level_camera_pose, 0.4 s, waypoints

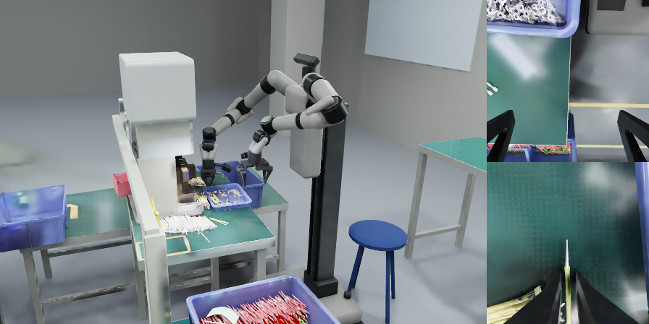R -167 812 1900, -1 100 0, -2 0 -100, 13. L 46 685 1630, 0 100 -1, 94 1 35, 89. Camera 824, 0 34 94, 100 0 0
R458703725499600500498500400013 L511671657500600499594501535089

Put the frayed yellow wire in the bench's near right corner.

R458701725499600501498500400000
